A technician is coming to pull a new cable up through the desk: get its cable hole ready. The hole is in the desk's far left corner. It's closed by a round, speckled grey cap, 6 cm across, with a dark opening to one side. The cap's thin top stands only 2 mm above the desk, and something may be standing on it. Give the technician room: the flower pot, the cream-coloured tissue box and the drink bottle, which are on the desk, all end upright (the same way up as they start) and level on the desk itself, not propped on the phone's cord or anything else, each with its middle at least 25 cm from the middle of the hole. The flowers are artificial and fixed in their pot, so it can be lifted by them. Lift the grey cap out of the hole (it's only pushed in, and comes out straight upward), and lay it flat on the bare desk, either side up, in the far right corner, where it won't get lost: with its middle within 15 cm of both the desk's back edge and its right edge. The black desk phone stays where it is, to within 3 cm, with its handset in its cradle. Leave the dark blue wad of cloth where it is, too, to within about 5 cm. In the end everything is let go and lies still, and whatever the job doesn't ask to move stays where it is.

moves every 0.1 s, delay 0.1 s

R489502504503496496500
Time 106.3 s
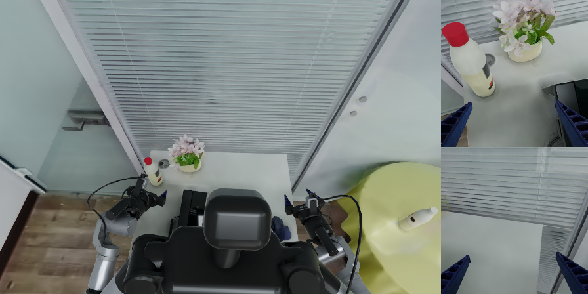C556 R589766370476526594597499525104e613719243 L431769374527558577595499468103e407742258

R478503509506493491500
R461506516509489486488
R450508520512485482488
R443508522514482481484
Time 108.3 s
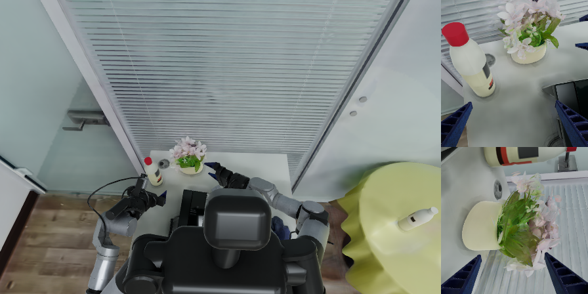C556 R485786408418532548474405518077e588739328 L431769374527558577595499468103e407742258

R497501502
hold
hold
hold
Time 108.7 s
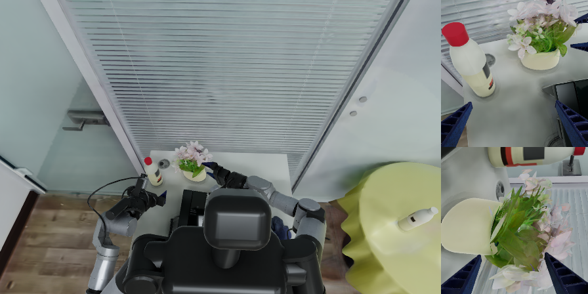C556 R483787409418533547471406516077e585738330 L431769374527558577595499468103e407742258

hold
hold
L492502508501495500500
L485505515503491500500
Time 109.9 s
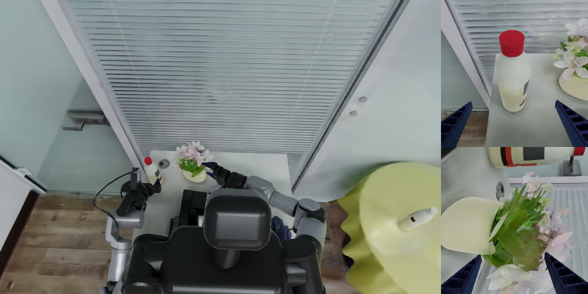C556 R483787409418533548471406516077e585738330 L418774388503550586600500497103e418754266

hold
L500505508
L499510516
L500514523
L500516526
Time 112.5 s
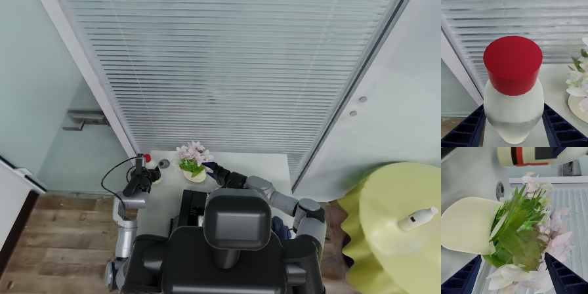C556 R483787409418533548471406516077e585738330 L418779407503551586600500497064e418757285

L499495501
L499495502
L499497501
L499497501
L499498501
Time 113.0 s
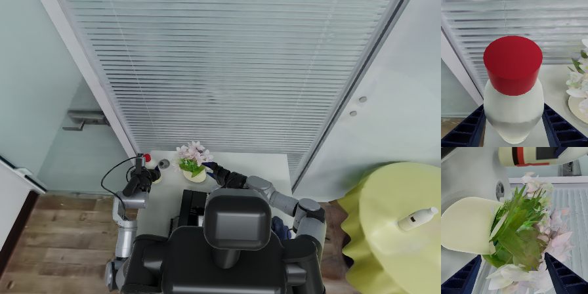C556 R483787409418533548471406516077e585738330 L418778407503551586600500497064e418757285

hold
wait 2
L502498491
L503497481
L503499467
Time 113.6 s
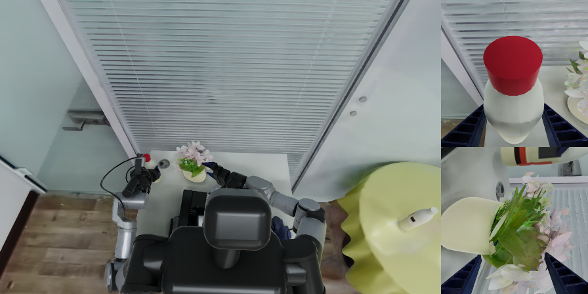C556 R483787409418533548471406516077e585738330 L419776406503550587600500496064e418757282

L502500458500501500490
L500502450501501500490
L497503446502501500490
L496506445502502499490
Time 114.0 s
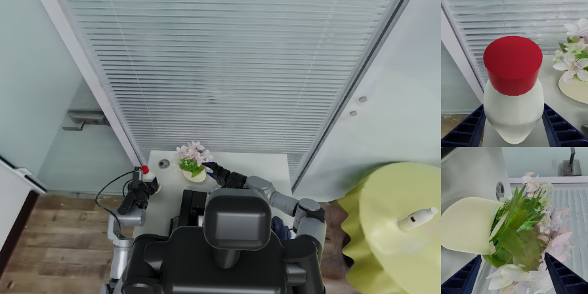C556 R483787409418533548471406516077e585738330 L419776388505548587600500495064e419753264

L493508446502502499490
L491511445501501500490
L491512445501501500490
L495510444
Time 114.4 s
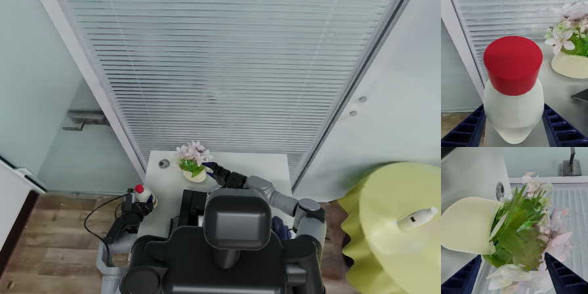C556 R483787409418533548471406516077e585738330 L417777367509543590600499491064e419738240

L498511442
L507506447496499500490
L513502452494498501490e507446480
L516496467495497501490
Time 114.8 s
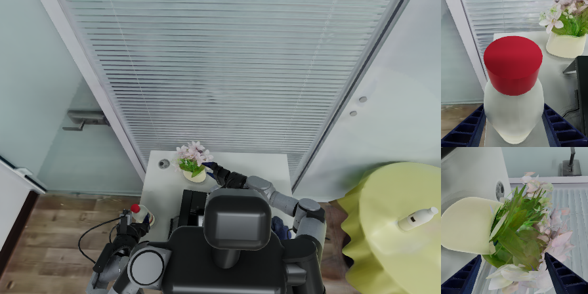C556 R483787409418533548471406516077e585738330 L417779346508545589600500491064e417713227

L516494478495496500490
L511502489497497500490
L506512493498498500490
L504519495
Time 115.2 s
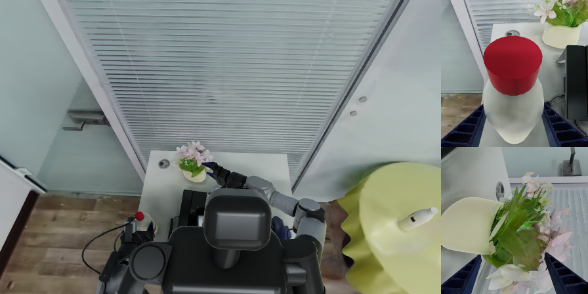C556 R483787409418533548471406516077e585738330 L422779338504549587600500495064e429710220

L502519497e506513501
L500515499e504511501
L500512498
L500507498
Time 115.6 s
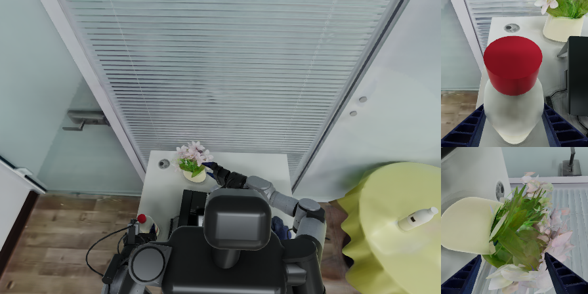C556 R483787409418533548471406516077e585738330 L422785338504550587600500496064e431714221

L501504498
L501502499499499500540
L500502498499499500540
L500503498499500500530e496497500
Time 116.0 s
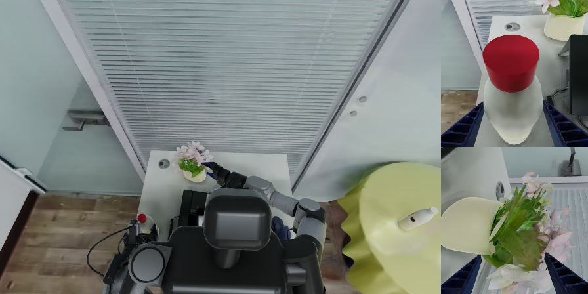C556 R483787409418533548471406516077e585738330 L422785338503550587600500496082e432715221

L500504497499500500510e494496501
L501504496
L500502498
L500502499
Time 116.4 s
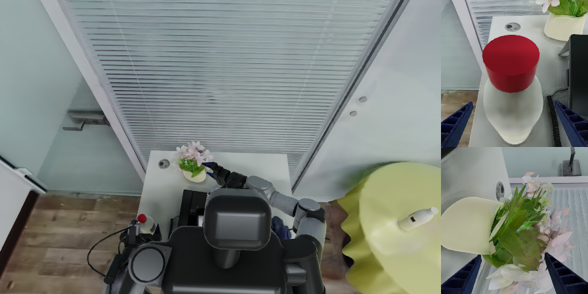C556 R483787409418533548471406516077e585738330 L423785338503550587600500496102e431715221

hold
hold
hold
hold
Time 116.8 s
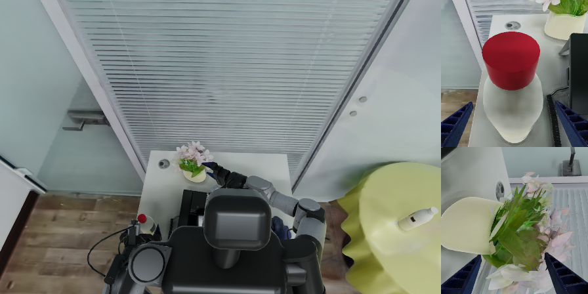C556 R483787409418533548471406516077e585738330 L422786337503550586600500497102e431714221

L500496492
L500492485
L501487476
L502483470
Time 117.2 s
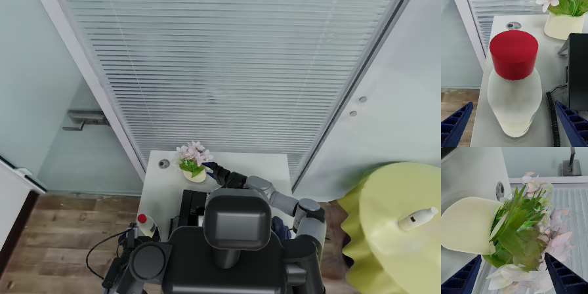C556 R483787409418533548471406516077e585738330 L422783333502550587600501497102e426705222

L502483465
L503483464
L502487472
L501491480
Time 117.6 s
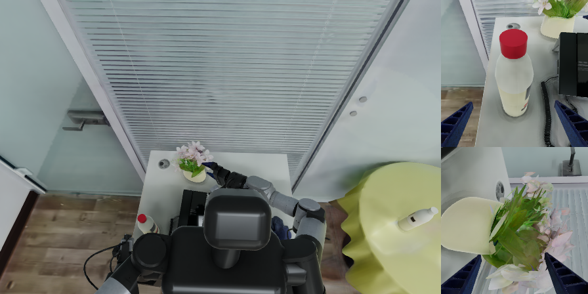C556 R483787409418533548471406516077e585738330 L422776320503550587600501497102e414681228

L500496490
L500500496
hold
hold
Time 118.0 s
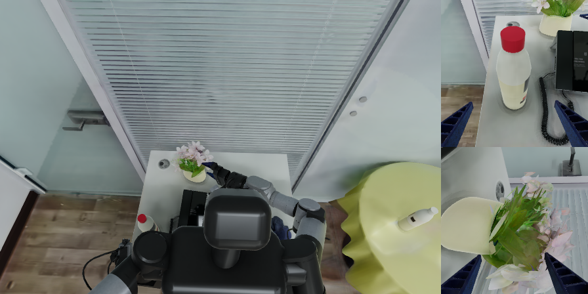C556 R483787409418533548471406516077e586739330 L422774317503550586600500497102e413675231

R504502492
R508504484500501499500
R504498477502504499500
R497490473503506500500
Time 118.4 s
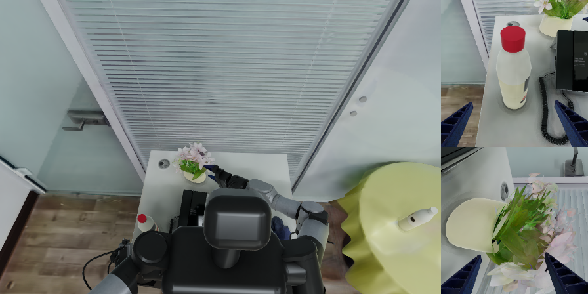C556 R485788405420534550470406516077e588740327 L422774317503550586600500497102e413675231

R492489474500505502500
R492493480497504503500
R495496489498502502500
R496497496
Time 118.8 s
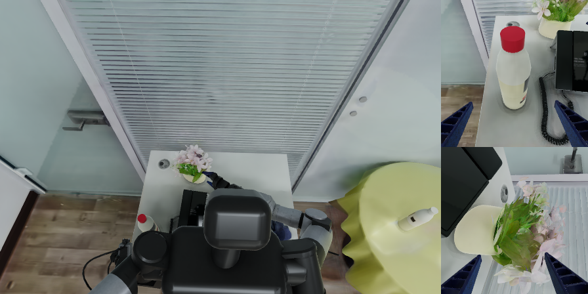C556 R484787396424534555472406519077e591743322 L422774317503550586600500497102e413675231

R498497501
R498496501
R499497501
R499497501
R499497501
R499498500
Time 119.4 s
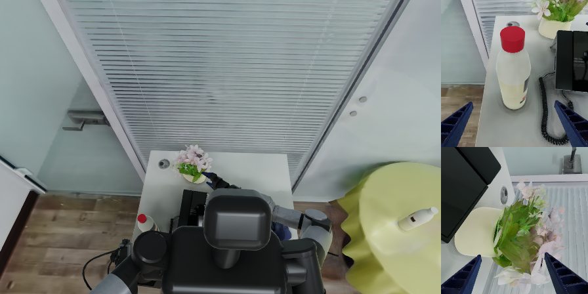C556 R483786396424534555472406519077e591743321 L422774317503550586600500497102e413675231

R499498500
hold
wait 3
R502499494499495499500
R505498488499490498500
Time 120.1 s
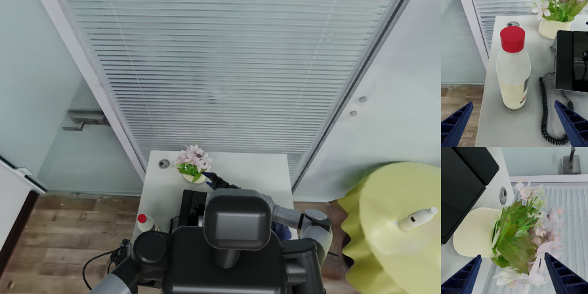C556 R483786395423534554472406519077e592743322 L422774317503550586600500497102e413675231

R505501492500489498500
R501504494500489500500
R503505499500494500500
R504504502
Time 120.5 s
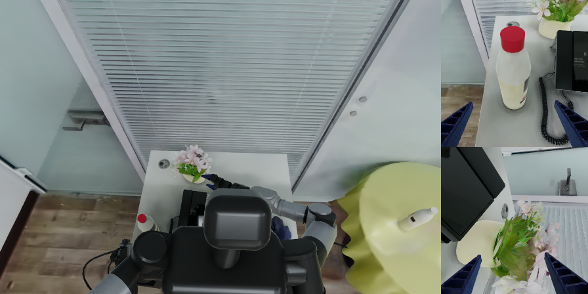C556 R483785391416534541469406515077e595737325 L422774317503550586600500497102e413675231

R501502501
R501502501
R501502501
hold
hold
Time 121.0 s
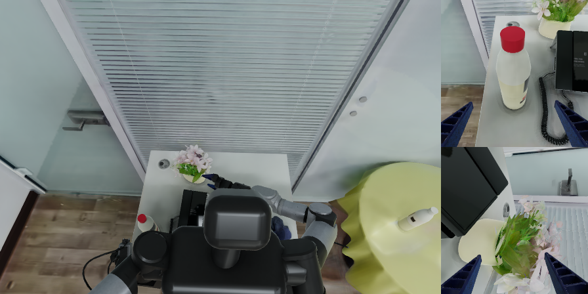C556 R484786392416534541469406515077e594737326 L422774317503550586600500497102e413675231

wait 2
R491504504
R483508509500501499500
R476511512
R474512515
R478510512
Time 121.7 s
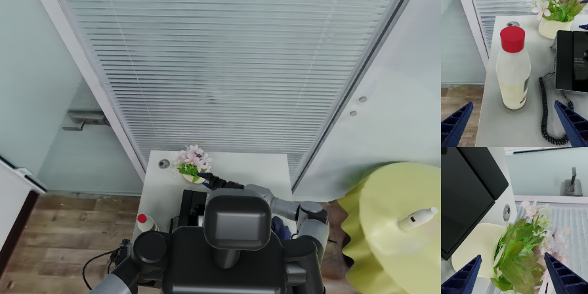C556 R476790396416535542468406515077e587740328 L422774317503550586600500497102e413675231

R484508510
R489506508
R491504507
R496503505500500500460
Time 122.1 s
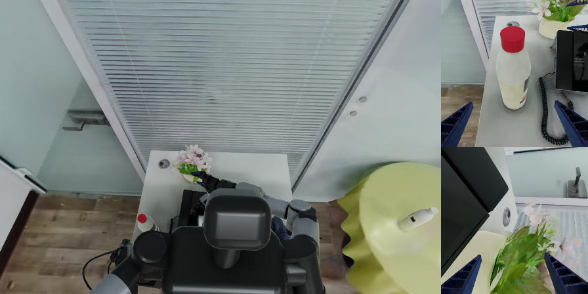C556 R469793399416535541468406515077e578742330 L422774317503550586600500497102e413675231

R499501502500500500460
R501500502500501500460
R501499501500500500473
R501500501500500500477
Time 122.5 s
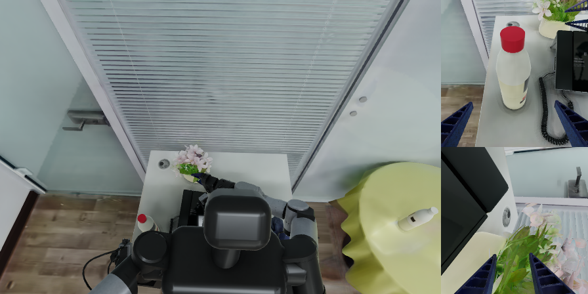C556 R468793400416535541468406515041e576742330 L422774317503550586600500497102e413675231

R501500501500500500477
R500500501500500500477
R500492500
R500484500
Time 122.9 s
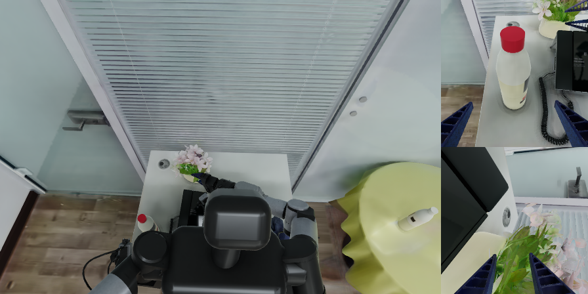C556 R469793400416535541468406515041e577741331 L422774317503550586600500497102e413675231

R499478500
R497477499
R498486499
R498494498
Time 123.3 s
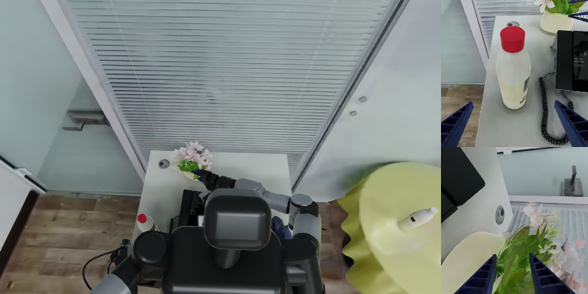C556 R469786400416536542468407516041e580737334 L422774317503550586600500497102e413675231

R499499498
hold
hold
R509498500
R520498501
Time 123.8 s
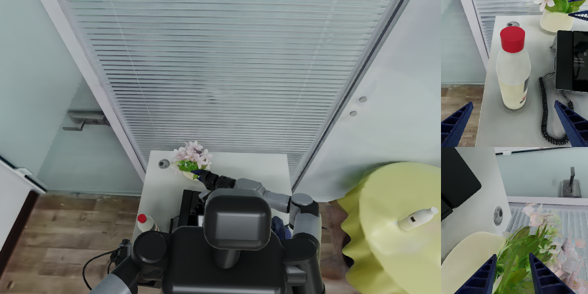C556 R469785400416535541468406515041e581736334 L422774317503550586600500497102e413675231

R534498503
R541496502
R545497503
R545497502
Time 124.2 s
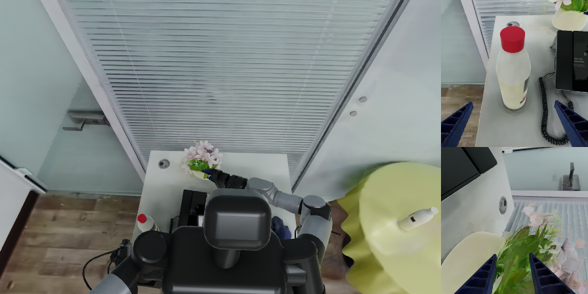C556 R484785401416536541468407515041e591734331 L422774317503550586600500497102e413675231

R534505501
R525512501
R513517500
R507518502
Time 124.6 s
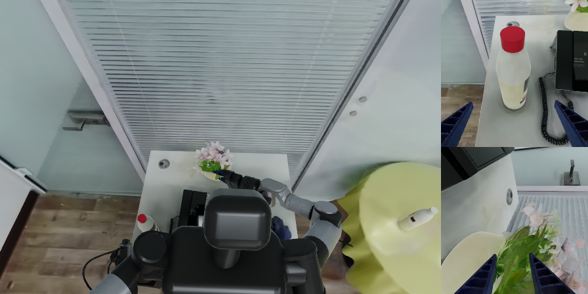C556 R497788401416535541468406515041e598734325 L422774317503550586600500497102e413675231

R500513500
R500510501
R500505501
hold
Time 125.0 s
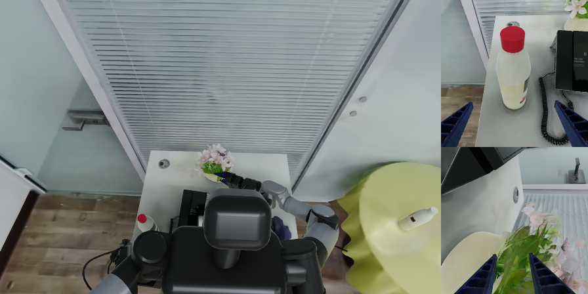C556 R498793401416535541468406515041e596738324 L422774317503550586600500497102e413675231

R500499500500500500536
R500499500500500500536
R500500501500500500527
R501500501500500500508
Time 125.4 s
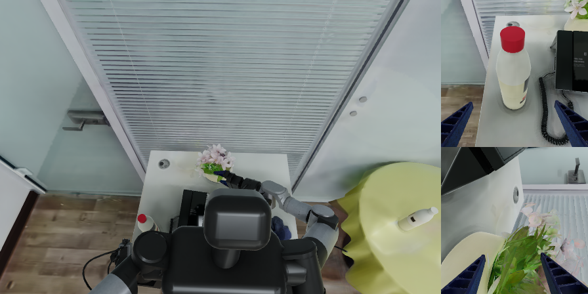C556 R498793401416535541468406515071e596738324 L422774317503550586600500497102e413675231

hold
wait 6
R509497496
R518493491
R529489485
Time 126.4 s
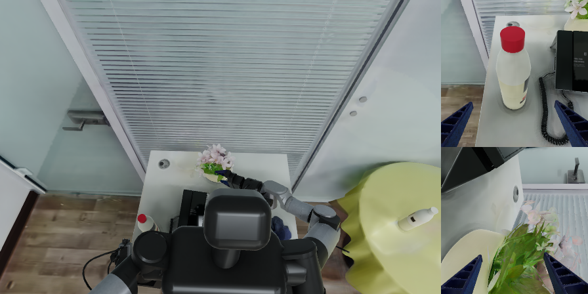C556 R502791400416536541468407515075e600736321 L422774317503550586600500497102e413675231

R535485482
R530487484
R520490487
R508495492
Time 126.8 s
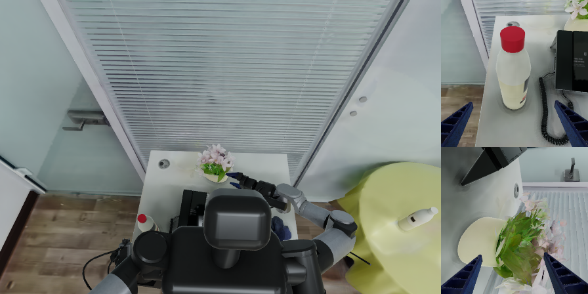C556 R514787394416536541468407515075e609732316 L422774317503550586600500497102e413675231

R502499497
R498499498
R499499498
hold
